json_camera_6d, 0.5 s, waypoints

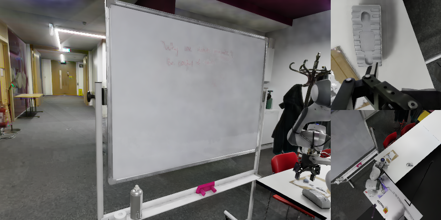R 832 421 1083, -11 98 15, -99 -10 -6, 88. Camera 659, 4 -99 -15
{"arm": {"position": [0.832, 0.421, 1.083], "rotation": [0.042, 0.154, -0.987, -0.993, -0.100, -0.058], "gripper": 0.088}}

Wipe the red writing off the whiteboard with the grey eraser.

{"arm": {"position": [0.896, 0.458, 1.059], "rotation": [0.050, 0.149, -0.988, -0.998, -0.038, -0.056], "gripper": 0.088}}
